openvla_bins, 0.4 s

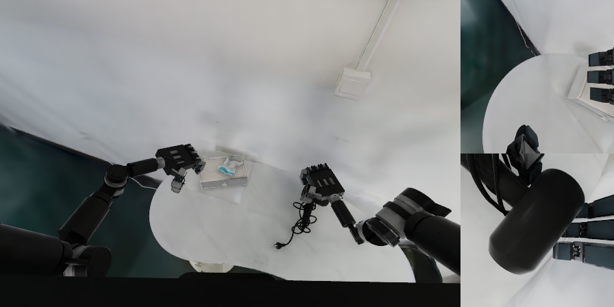R 360 181 1041, -1 65 76, -45 67 -59, 34, tips -111 -49 141, -122 -125 124, -88 -134 128, -52 -136 121. L -216 118 952, -42 69 59, 14 -59 79, 114, tips -111 42 144, -160 173 125, -135 195 128, -108 214 120. Base. Camera 996, 2 -64 -77

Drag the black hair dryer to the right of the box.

112 123 132 128 128 128 72 128 128 128 128 128 128 128 128 128 128 128 128 128 128 128 128 128 128 254 128 128 128 128 128 128 128 128 128 128 128 128 128 128 128
